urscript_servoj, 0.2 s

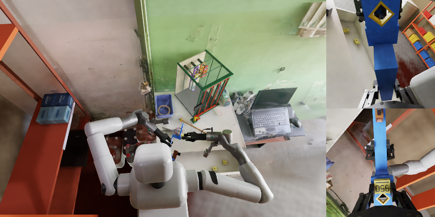R joints -47 69 44 -123 -96 -41 -52, 286 -168 202, 18 94 -28, -76 31 57, 30. L joints -105 22 127 -89 -102 13 -64, 267 -81 133, -59 -72 -37, -75 33 57, 30. Camera -133 -25 1241, 52 -1 -85, -5 -100 -1
servoj([-0.8262, 1.2034, 0.7619, -2.1481, -1.6709, -0.7069, -0.9115]) # right
rq_move(150) # right
servoj([-1.8322, 0.3785, 2.2184, -1.5503, -1.7755, 0.2264, -1.1218]) # left
rq_move(150) # left

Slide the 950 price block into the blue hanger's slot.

servoj([-0.8272, 1.2019, 0.7650, -2.1528, -1.6726, -0.7152, -0.9074]) # right
rq_move(108) # right
rq_move(255) # left
